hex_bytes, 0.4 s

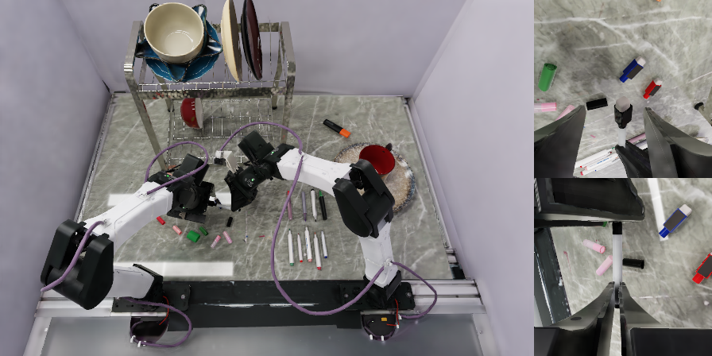R -78 873 415, -72 66 -22, 20 50 84, 8. L -153 883 416, 2 95 31, 21 -31 93, 61. Camera 956, 2 87 50, 100 -2 0

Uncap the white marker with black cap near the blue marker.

800800800800800800FFF80480D81F7FE8017F2FFF
